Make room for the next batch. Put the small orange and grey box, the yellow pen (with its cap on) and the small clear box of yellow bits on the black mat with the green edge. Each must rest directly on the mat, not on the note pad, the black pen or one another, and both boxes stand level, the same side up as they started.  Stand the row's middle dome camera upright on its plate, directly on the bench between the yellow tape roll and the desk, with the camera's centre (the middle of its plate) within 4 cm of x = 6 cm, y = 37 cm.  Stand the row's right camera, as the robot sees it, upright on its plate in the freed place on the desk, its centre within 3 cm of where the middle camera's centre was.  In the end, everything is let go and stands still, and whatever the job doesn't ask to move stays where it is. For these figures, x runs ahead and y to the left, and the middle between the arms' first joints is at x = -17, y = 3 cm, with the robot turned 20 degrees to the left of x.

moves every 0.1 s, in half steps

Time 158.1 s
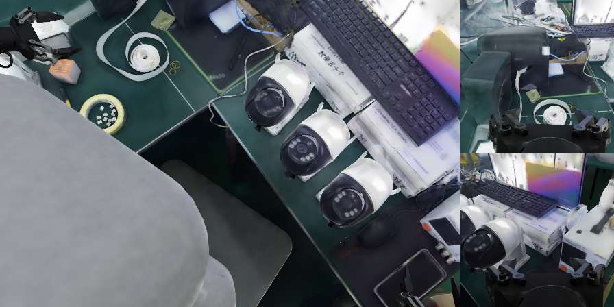C576 R593717247517557581597502478090e495699165 L412717373569559542552501415089e360693257

L497504499501504506500e490494503
L492518493505516522500e466474512
L487536484511534544500e436446526
L481552474513552561500e414420543
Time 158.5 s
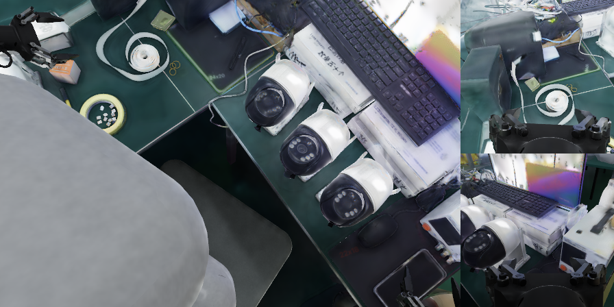C576 R593717247517557581597502478090e495699165 L410721372563568537541512410089e354688259

L475562463513570570500e404396562
L470570453512584576500e407378580
L466574441507596576500e420370596
L467572431500604571500e441370610
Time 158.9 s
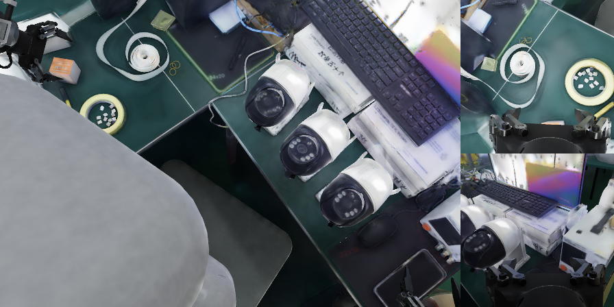C576 R593717247517557581597502478090e495699165 L403736363530594513463524410089e335662277

L464566426493602563500e463382616
L464558426491596555500e483398612
L468548433487584543500e498420597
L476534444487566530500e508444578
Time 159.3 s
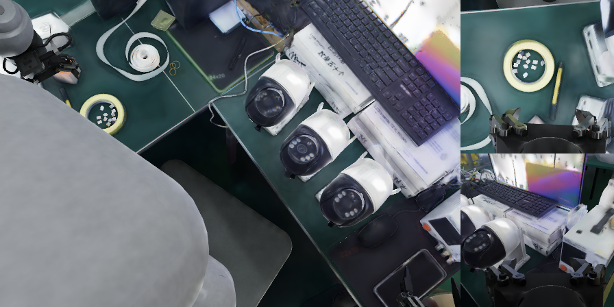C576 R593717247517557581597502478090e495699165 L395747350498600499413498451089e331644297

L484520466492540518500e507468546
L495510482497516506500e503486519
L501504493
hold
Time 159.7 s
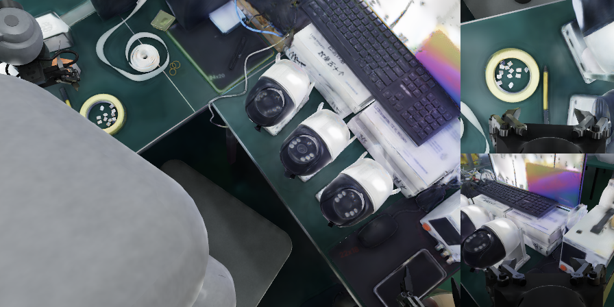C576 R593717247517557581597502478090e495699165 L394749347492600497408492462089e332640302

hold
hold
L500522500500500500460
L499546498500500500460
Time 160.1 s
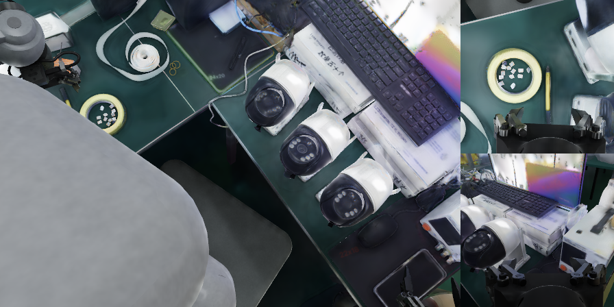C576 R593717247517557581597502478090e495699165 L395751347493600497408493463070e333639305

L490562494499498503460
L488566495499498503465
L489564497498500501477
L487560498498500501488
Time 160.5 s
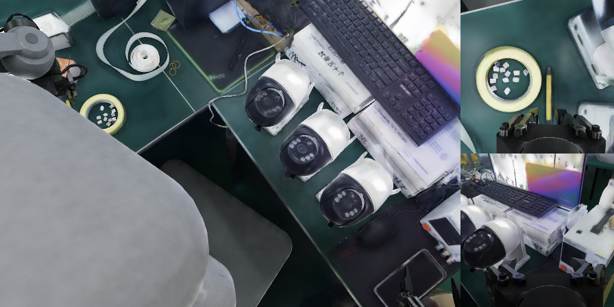C576 R593717247517557581597502478090e495699165 L394764346494600497408493462026e336636315

L488546500
L488534500e531478556
L494518501
L493508499
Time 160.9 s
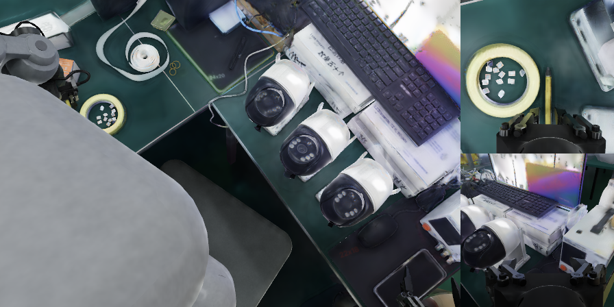C576 R593717247517557581597502478090e495699165 L393769346493600497408492462025e341632324

L496502500
hold
hold
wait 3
L498504501501500502486
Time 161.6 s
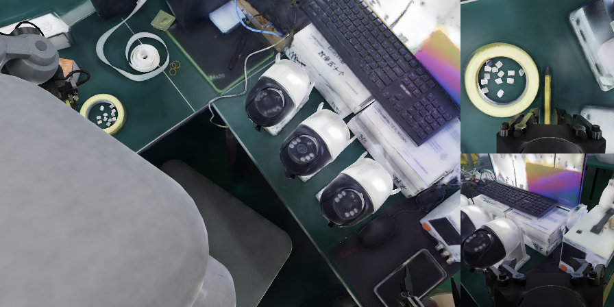C576 R593717247517557581597502478090e495699165 L393770346493600496408492462025e341632324

L500506500501500502486
L501506497498500501478
L499502498498500501486
L498500501500500500492
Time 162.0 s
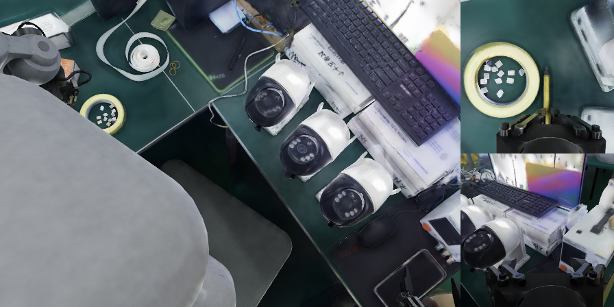C576 R593717247517557581597502478090e495699165 L393770346492600496408491462008e342632326

L498500501500502500493
L500500500500500500493
L503476501
L504452503
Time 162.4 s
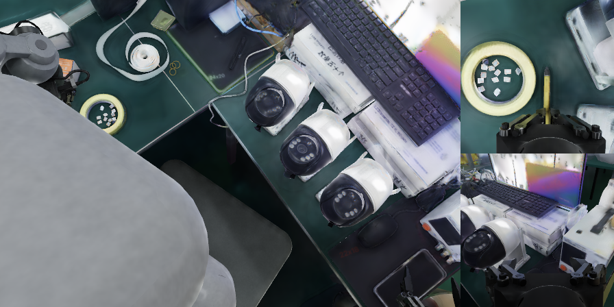C576 R593717247517557581597502478090e495699165 L391769346491599496408490462008e341632324

L515438503
L519436506
L516462505
L512486505
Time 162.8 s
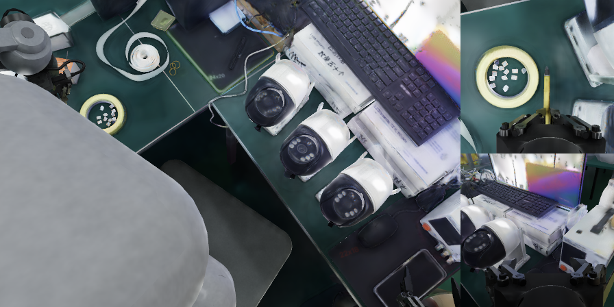C576 R593717247517557581597502478090e495699165 L393759346492600496408491461008e335636311

L504498500
L504498500
L504498500
L504498500
L503498501
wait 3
L533486493
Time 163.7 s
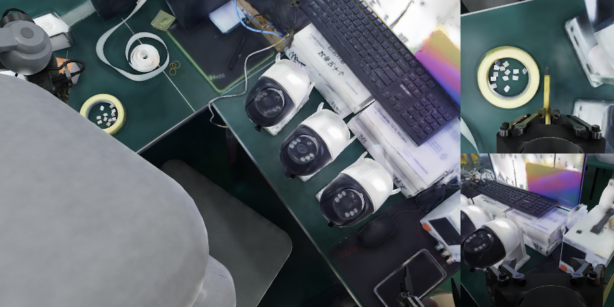C576 R593717247517557581597502478090e495699165 L394758346492600496408491461008e336636314

L565474485500496500493
L606464485499494498493
L623462487500494500493
L635468509503494501493
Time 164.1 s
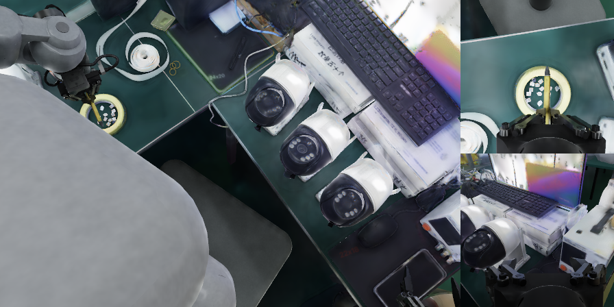C576 R593717247517557581597502478090e495699165 L416751344493600496411492455008e349629334

L632480517500494500493
L625496541501492502493
L622508556501490502493
L617520577501490502493
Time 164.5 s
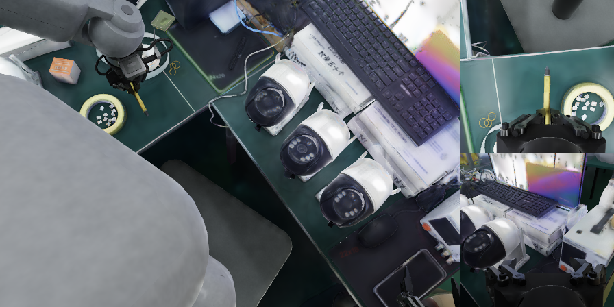C576 R593717247517557581597502478090e495699165 L442750351493600495414491450008e378622356

L610530588501488502493
L605536596503486501493
L603538596503488501493
L601540597503488501493
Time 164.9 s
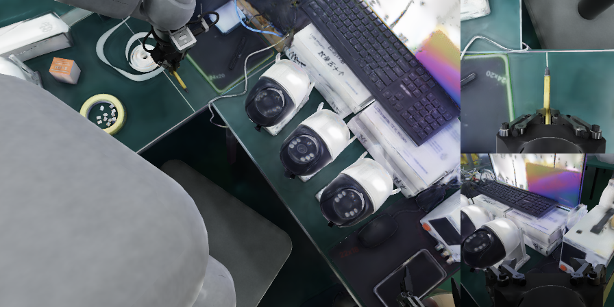C576 R593717247517557581597502478090e495699165 L464757368493600494418491444008e400627364

L600540596503486501493
L569554572500490500493
L541568546500492500493
L509556520501494502493
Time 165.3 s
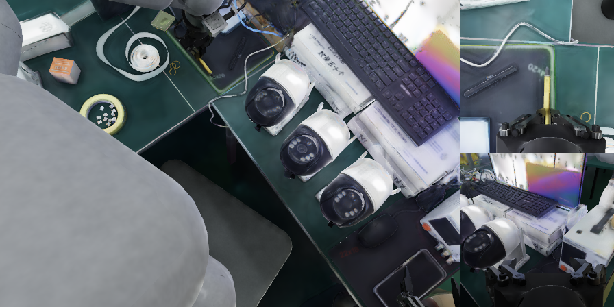C576 R593717247517557581597502478090e495699165 L477767380494600494421492439008e416636365

L503532505
L499508503500500500516
L500498500500500500516e514484501
L500496500500500500514e514484501
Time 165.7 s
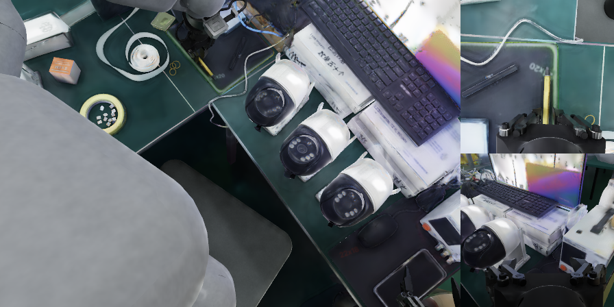C576 R593717247517557581597502478090e495699165 L477769380494600494422492438019e418637365

hold
hold
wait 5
L497464506501506502500
L492426514504514503500
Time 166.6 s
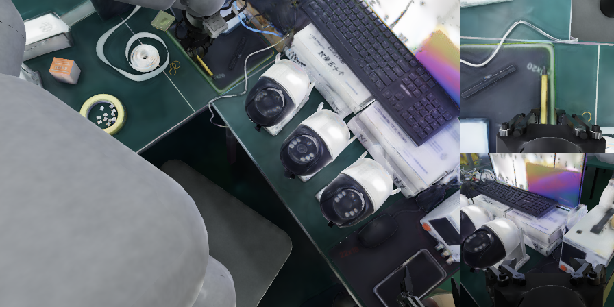C576 R593717247517557581597502478090e495699165 L476764381493600495420491441023e418633365

L480430534511534503513
L462458539513550507513
L450480534515554510518
L450484539515554507511
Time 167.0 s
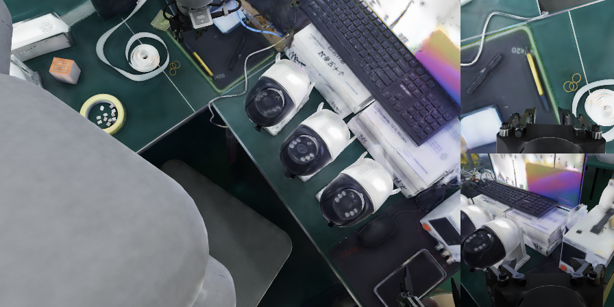C576 R593717247517557581597502478090e495699165 L471756388489599507406492467038e415624365

L450488534515554506512
L448490535515552506508
L450492534515552503507
L451494536517554502500
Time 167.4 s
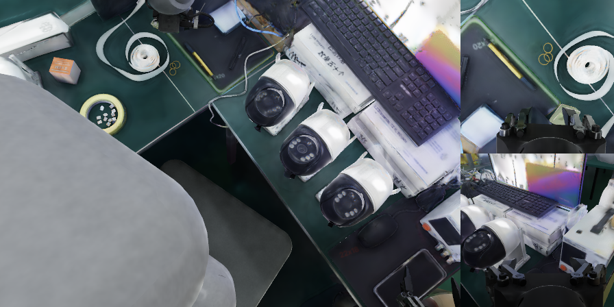C576 R593717247517557581597502478090e495699165 L462754396492597523401491505051e409617364

L448496533514554501500
L451498531514552501500
L457516535513540500500e455504493
L468538533509532500500e474522498
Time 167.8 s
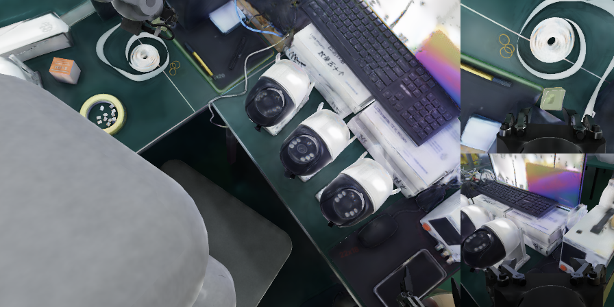C576 R593717247517557581597502478090e495699165 L453756405504594535410488543052e399614362

L479530520503516501500
L485510510
L498498505
L498498505
L498498505
L498498505
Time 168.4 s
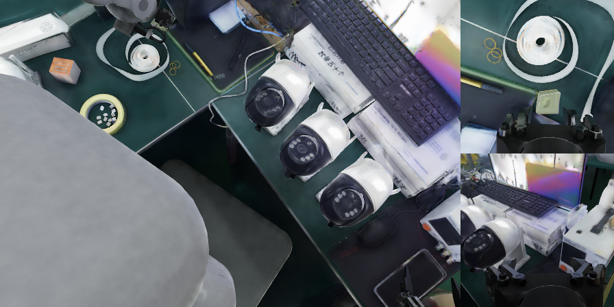C576 R593717247517557581597502478090e495699165 L451758406505593535412487547052e398616363

L498498505
hold
hold
hold
L502526512502498499500
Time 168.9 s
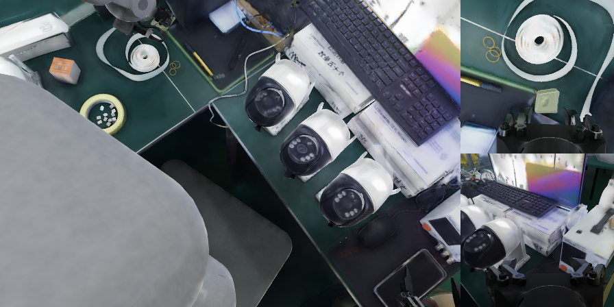C576 R593717247517557581597502478090e495699165 L451759407505593536412487546052e399617363

L504552523500496500500
L502560520
L501546518
L500526509
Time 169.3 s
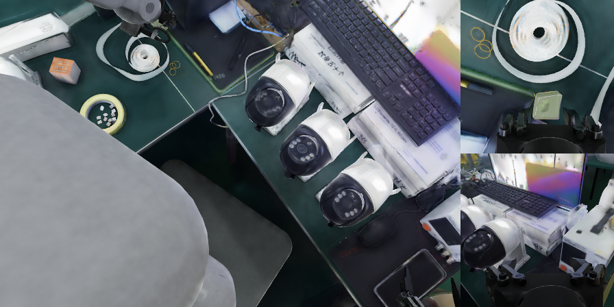C576 R593717247517557581597502478090e495699165 L451768411504593536412487545052e404623364

L501510502
L504502498
L503502496
L503502496
L503502496
L501502497
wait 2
L502502499500500500460
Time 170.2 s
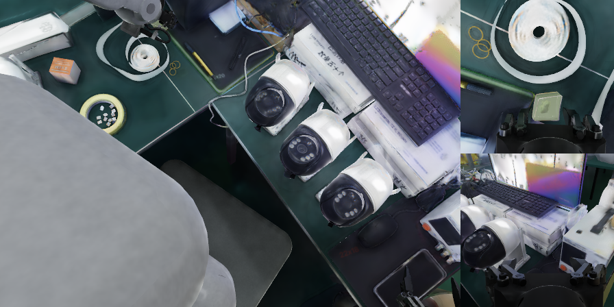C576 R593717247517557581597502478090e495699165 L451769411504593536412487545048e404624364

L502502499500500500460
L500500500500500500460
L498500501500500500460
L500500500500500500460
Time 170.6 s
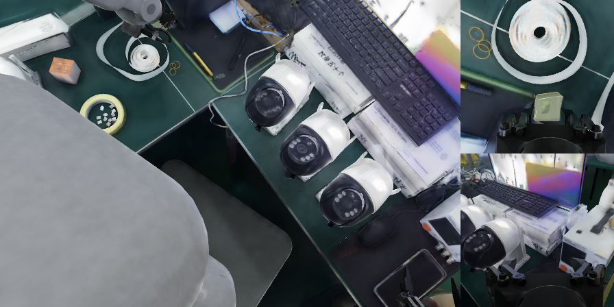C576 R593717247517557581597502478090e495699165 L451769411504593536412487545044e404624364

L498478492
L498458483
L498446480
L499446478
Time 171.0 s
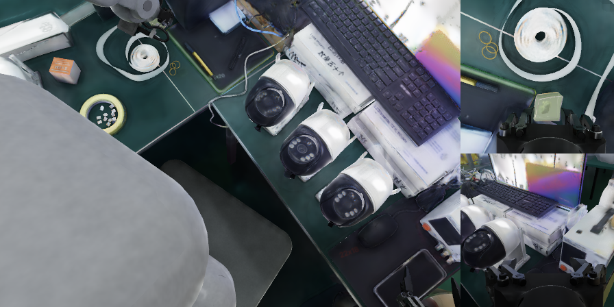C576 R593717247517557581597502478090e495699165 L451761408504593536411487545044e401619363

L499468485
L501488493
hold
hold
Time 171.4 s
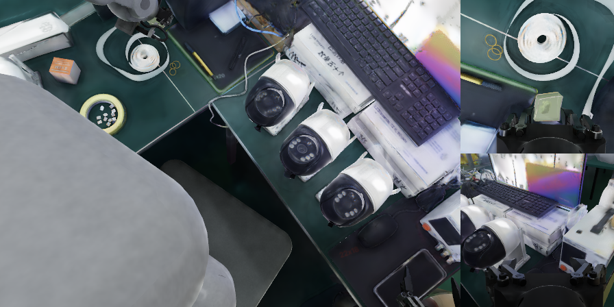C576 R593717247517557581597502478090e495699165 L451758407505593536412487545044e399616363

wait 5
L506494481500488500490
L514490463500474500490
L532484437499462498490
L538482420499454498490
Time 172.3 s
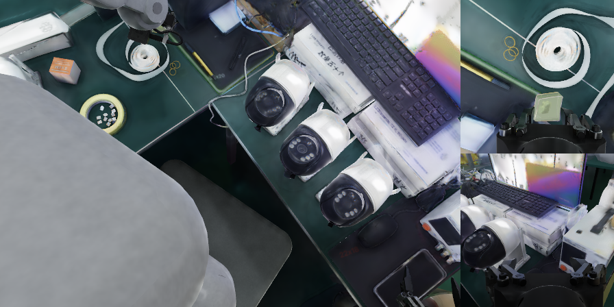C576 R593717247517557581597502478090e495699165 L453755399495593537404486523044e402617363

L544486421499452498490
L547490431499452498490
L553498460499450498490
L557506480499450498490
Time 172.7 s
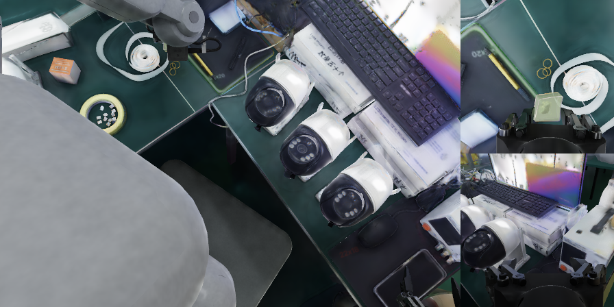C576 R593717247517557581597502478090e495699165 L461754387483593532402487487044e412622365

L563514516502448499490
L567520532502448499490
L572526548502448499490
L571530555502448499490
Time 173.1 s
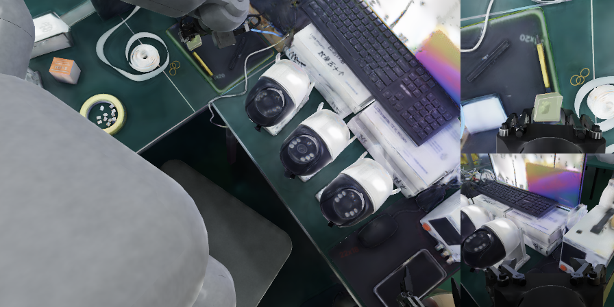C576 R593717247517557581597502478090e495699165 L474758392473593523413486453044e427632364

L544546551502460499490
L517560543502474499490
L495550523500486500490
L499528510
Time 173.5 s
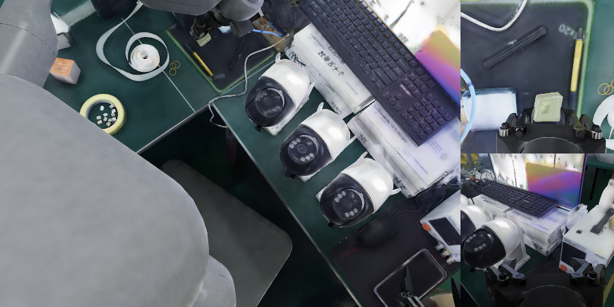C576 R593717247517557581597502478090e495699165 L477767399469593519422487439044e436642362

L502510504502500499514
L504506498500500500513e511496499
L503502496500500500511e511494499
L504498503
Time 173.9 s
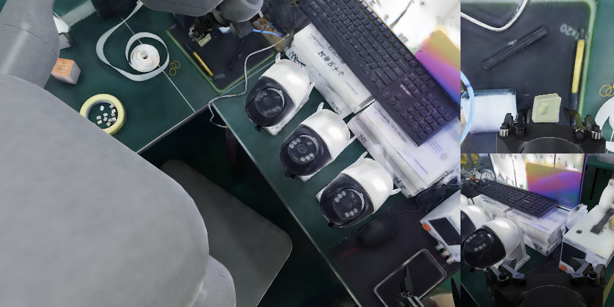C576 R593717247517557581597502478090e495699165 L477768399469593519422487439056e437642361

L504498503
hold
hold
hold
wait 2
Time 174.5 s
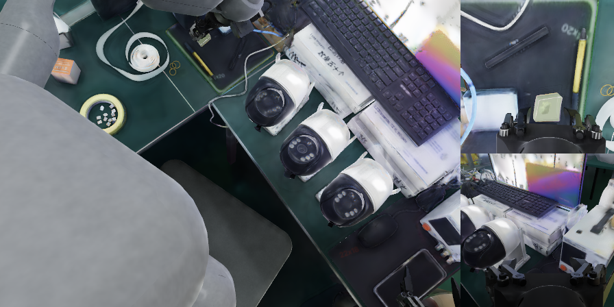C576 R593717247517557581597502478090e495699165 L478767399469593520422487439056e437642361

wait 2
L501464493
L504428486500496500500
L475398488501490497500
L441392489503486496500
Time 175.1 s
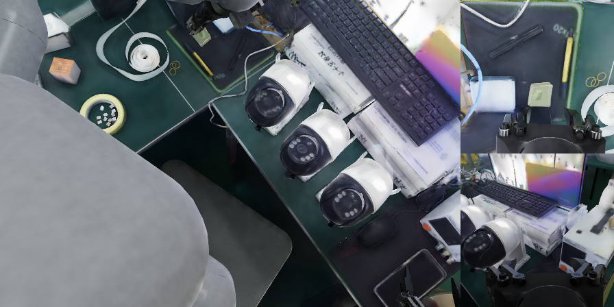C576 R593717247517557581597502478090e495699165 L474753397469593519425488435056e430631363

L413398486501484497500
L410406481501484497500
L394426473501480497500e394428494
L386442467503476496500e389438485
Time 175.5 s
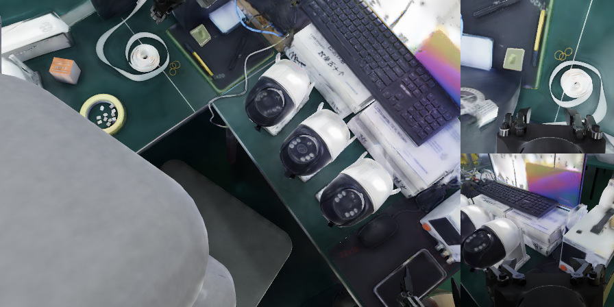C576 R593717247517557581597502478090e495699165 L458737395469594516434491426056e411618364

L377474458504476498500
L376496449504476498500
L372514445504476500500e512384468
L367520452505474502500e505418472
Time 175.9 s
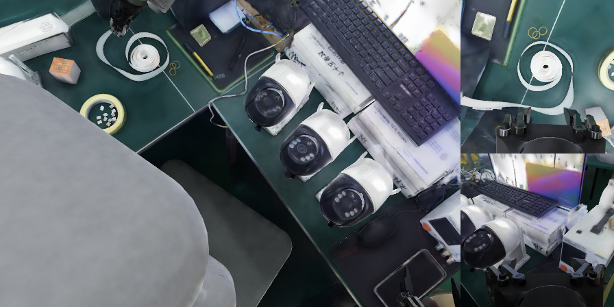C576 R593717247517557581597502478090e495699165 L435736386469594513449496414056e403599359

L366528446504474503500
L371530443503474501500
L375532438502474499500
L378532439502474499500e440498482
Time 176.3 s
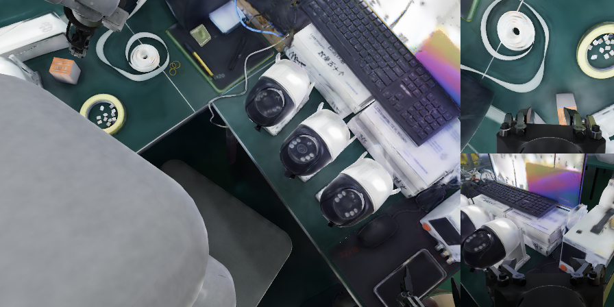C576 R593717247517557581597502478090e495699165 L406743375467594510468499405056e393595355

L401544452502480499500e459512493
L423554467502486499500
L457536480499492498500
L484514491e502504504
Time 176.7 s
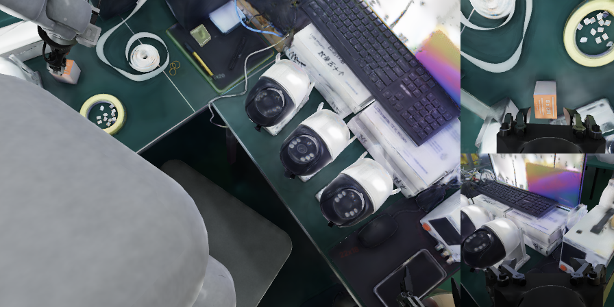C576 R593717247517557581597502478090e495699165 L393751370467594508477500403056e387598355

Le513496502
hold
hold
hold
L493520499500498500500
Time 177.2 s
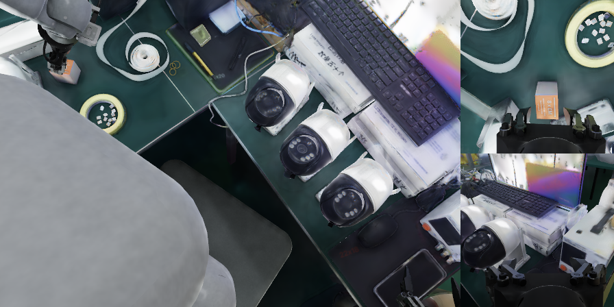C576 R593717247517557581597502478090e495699165 L393751370467594508477500403056e389598355

L487540500500494500500
L484548500e535530522
L487544505e551524522
L483532507
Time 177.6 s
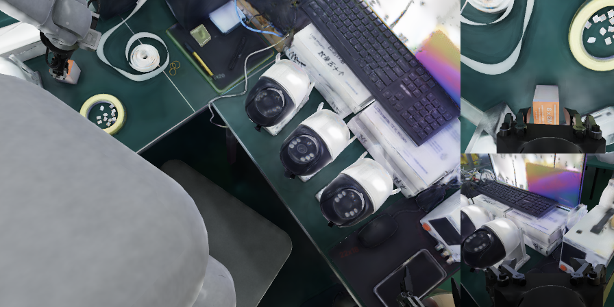C576 R593717247517557581597502478090e495699165 L391759370468594507480500402056e394603358

L484528504
L495514503e528508510
L501506502e526500506
hold
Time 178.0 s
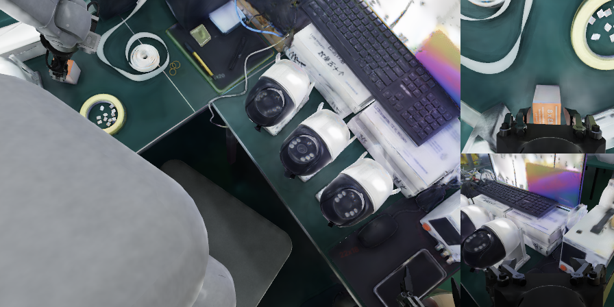C576 R593717247517557581597502478090e495699165 L389762371467594507479500402056e398605360

hold
hold
hold
L500500500500500500460
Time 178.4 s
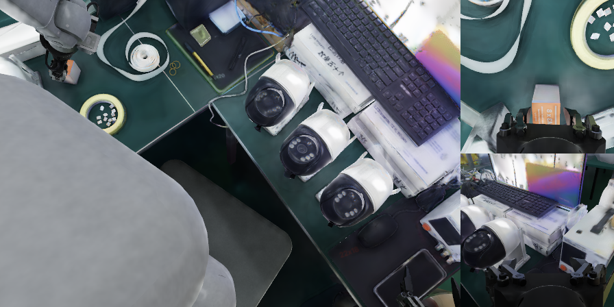C576 R593717247517557581597502478090e495699165 L389762371467594507480500402051e398605360

L500498500500500500460
L500498500500500500460
L500500500500500500465
L503500501500500500465
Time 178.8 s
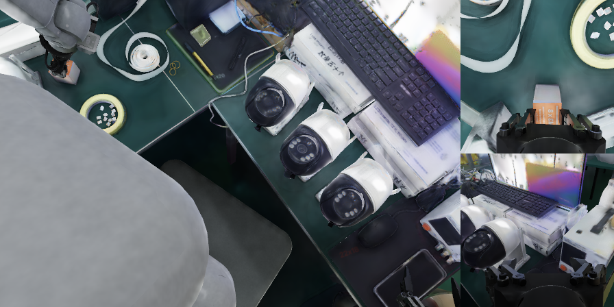C576 R593717247517557581597502478090e495699165 L389762371467594507480500402035e398605360

L503500501500500500465
L511476499
L516452496
L523440496e540438485
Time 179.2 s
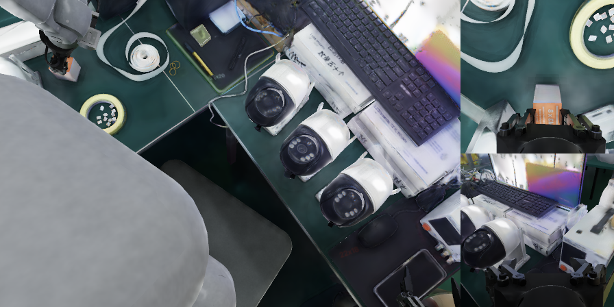C576 R593717247517557581597502478090e495699165 L391756371467594507480500402035e399600359

L521442493e555436484
L510464497
L502488495
L497500495
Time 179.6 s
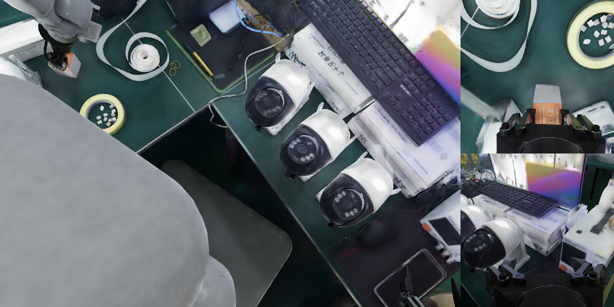C576 R593717247517557581597502478090e495699165 L393750370467594507480501402035e405593357

hold
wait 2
L533496502500508500490
L566492507500516500490
L609488511500524500490e603486496
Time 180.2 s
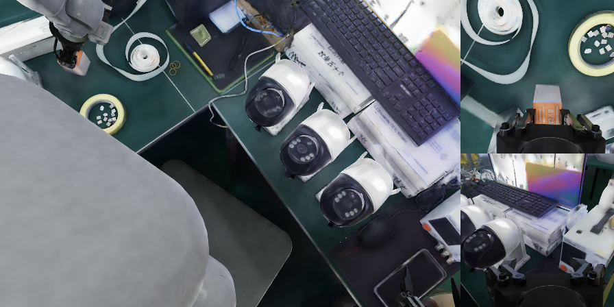C576 R593717247517557581597502478090e495699165 L402749372467594510473501404035e411592357

L625486512498528501490e625484491
L638486516500532500490
L636490519500530500490
L639496520500532500490e598502479
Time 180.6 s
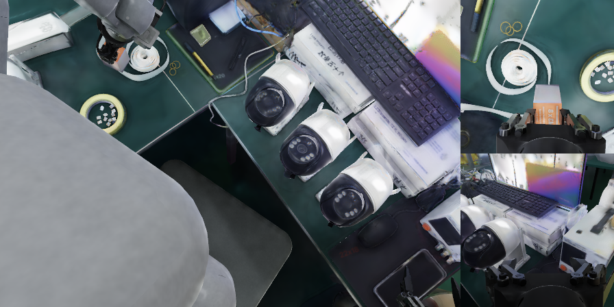C576 R593717247517557581597502478090e495699165 L429746374470594516453500412035e433591354

L638500523502532499490e592508477
L639506520500532500490
L639512520499530498490
L642520523501530497490e555540493
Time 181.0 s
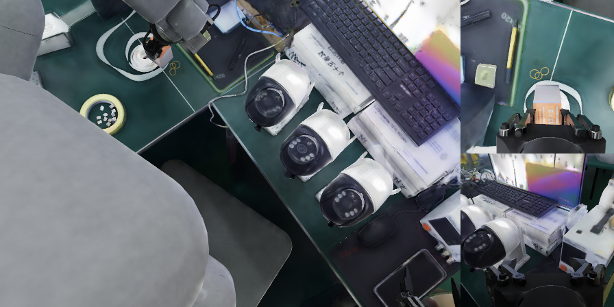C576 R593717247517557581597502478090e495699165 L456748378474594522434499424035e450594350

L638524523502530499490e546550500
L639528520501528497490
L641528521501528497490
L600544525502522499490e527568508
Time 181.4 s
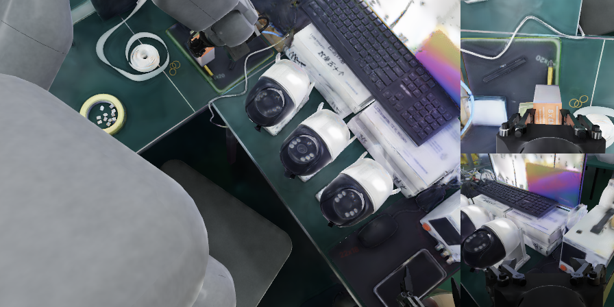C576 R593717247517557581597502478090e495699165 L482753382479594527420500440035e460604348

L560558526502514499490e498582526
L515550515
L507528508
L501510506499500498520
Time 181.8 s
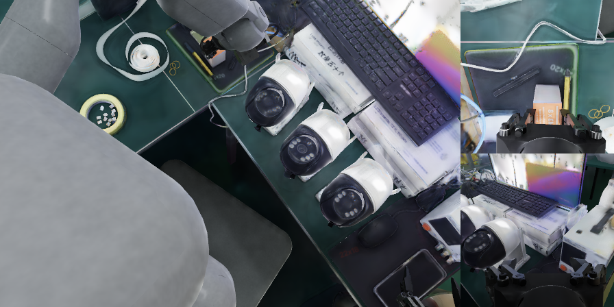C576 R593717247517557581597502478090e495699165 L486761384480594528418500443036e460613351

L500506504499500498520e485510510
L500502504502498499518e487508509
L502502499500498500505
L503502496
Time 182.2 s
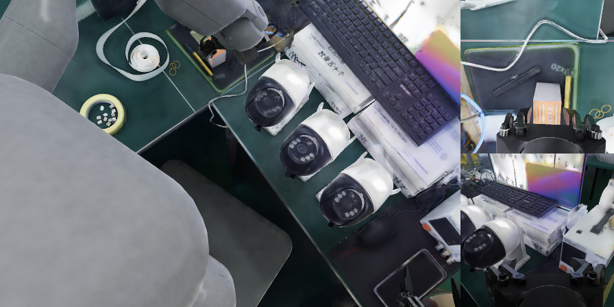C576 R593717247517557581597502478090e495699165 L486761385480594528418500443054e459614352

hold
hold
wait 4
L504470491
L509438484
